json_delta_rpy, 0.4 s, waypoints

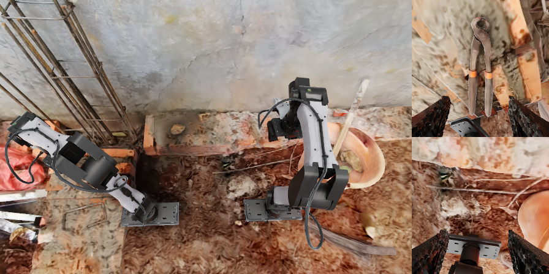R 213 -247 175, 3 7 -100, 11 -99 -7, 69. L 168 489 118, -3 -6 -100, 88 -48 0, 66. Camera -177 32 948, 46 -2 -89, -4 -100 0

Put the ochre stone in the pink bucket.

{"right": {"position": {"x": 42.3, "y": 107.6, "z": 2.4}, "rotation": {"roll": -4.1, "pitch": -8.7, "yaw": -11.2}, "grip": 0.79}, "left": {"rotation": {"roll": 0.0, "pitch": 0.1, "yaw": 0.0}}}
